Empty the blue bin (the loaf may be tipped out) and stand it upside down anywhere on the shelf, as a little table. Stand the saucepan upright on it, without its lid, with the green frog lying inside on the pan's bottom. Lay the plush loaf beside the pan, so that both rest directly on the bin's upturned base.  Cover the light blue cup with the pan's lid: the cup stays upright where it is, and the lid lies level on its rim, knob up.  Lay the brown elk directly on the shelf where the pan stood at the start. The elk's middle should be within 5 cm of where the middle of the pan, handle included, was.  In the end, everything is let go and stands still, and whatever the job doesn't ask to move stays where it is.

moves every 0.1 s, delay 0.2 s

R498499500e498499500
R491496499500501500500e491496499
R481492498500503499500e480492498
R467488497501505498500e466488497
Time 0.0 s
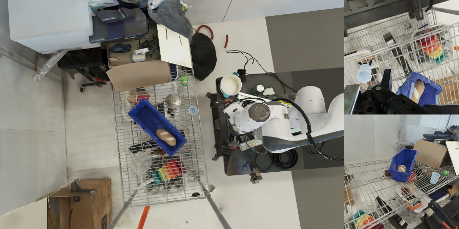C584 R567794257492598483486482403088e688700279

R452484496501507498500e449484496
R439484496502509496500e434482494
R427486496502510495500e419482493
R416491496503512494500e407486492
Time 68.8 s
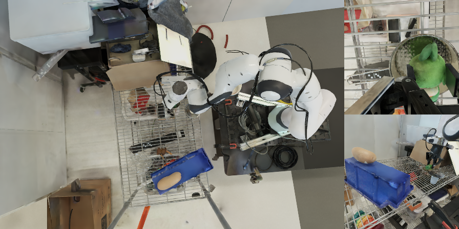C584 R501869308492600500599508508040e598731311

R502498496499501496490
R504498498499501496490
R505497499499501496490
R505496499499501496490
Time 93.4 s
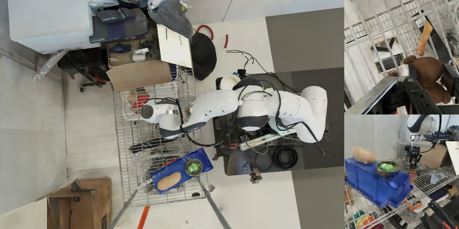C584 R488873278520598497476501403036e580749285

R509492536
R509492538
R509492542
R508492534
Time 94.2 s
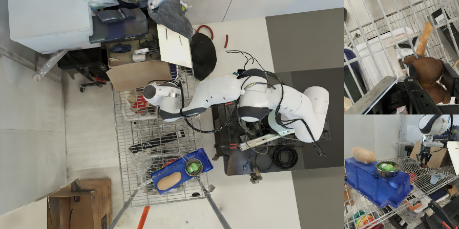C584 R491872302520598497476502403036e582748294

R502511512
R500512506498497500490
R498512502498497501490
R496512500
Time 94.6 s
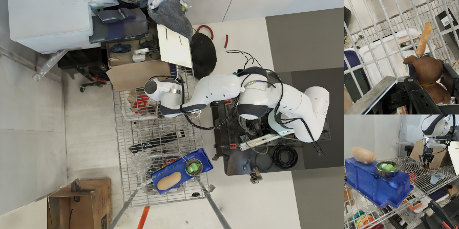C584 R493874307521598496476502403036e582749296

R496511501
R496510501
R496510502
R495507502
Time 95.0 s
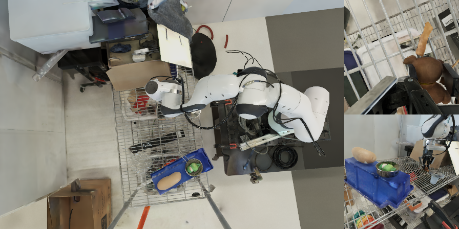C584 R493878307521598496477501403036e582751296

R495504502
R494501503
R494500503
R494500503
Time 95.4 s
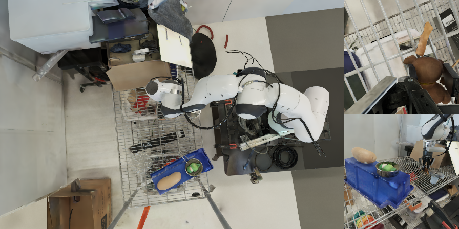C584 R494880307521598496477501403036e581752296

R495500502
R496501502
R498501501
hold
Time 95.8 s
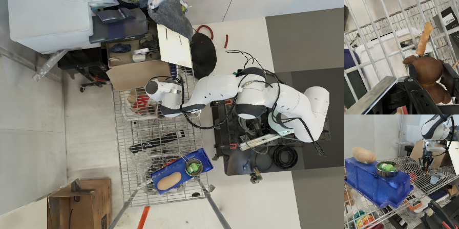C584 R492880307520598496478501402036e581752296

hold
R501499498
R502498498
R502498498
